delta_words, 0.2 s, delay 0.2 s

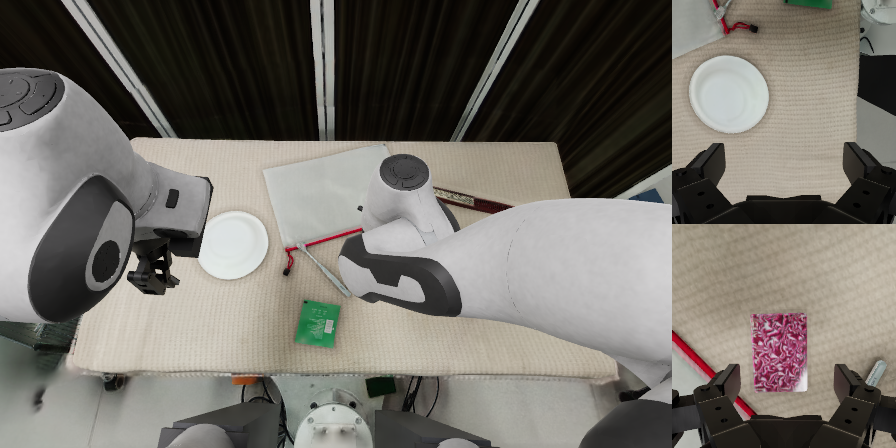R 108 762 266, 0 100 -1, -39 -1 -92, 70. L -218 523 176, -2 100 1, -6 1 -100, 85. Camera 835, 3 92 39, 100 -3 0

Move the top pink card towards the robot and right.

R left 4 down 12 away 4 tipaway 0 open 1
